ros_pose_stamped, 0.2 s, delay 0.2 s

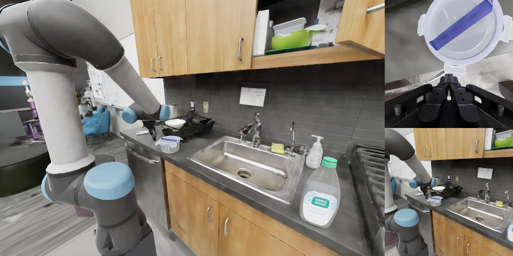R 353 374 231, 24 17 -96, -21 -95 -22, 1. Camera -72 -413 568, 67 68 -31, 70 -71 -3
pose: {position: {x: 0.3530, y: 0.3737, z: 0.2308}, orientation: {x: -0.982, y: 0.120, z: -0.112, w: 0.099}}
gripper: {position: 0.0009}

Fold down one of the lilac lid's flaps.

pose: {position: {x: 0.3516, y: 0.3675, z: 0.1955}, orientation: {x: -0.973, y: 0.159, z: -0.123, w: 0.110}}
gripper: {position: 0.0000}
